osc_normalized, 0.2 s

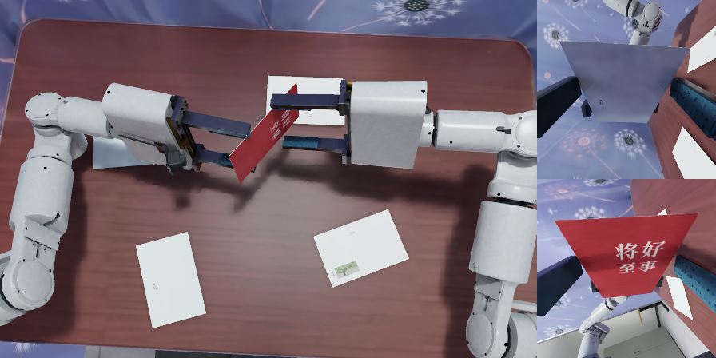R 453 -38 183, 12 97 -21, -24 -18 -96, 94. L 417 22 181, -23 -97 11, -21 -6 -98, 90. Camera 232 -14 785, 23 0 -97, 0 -100 0

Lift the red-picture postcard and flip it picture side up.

[0.009, 0.006, -0.009, 0.052, -0.045, 0.003, -1.00, 0.000, 0.000, 0.000, 0.000, 0.000, 0.000, -0.81]
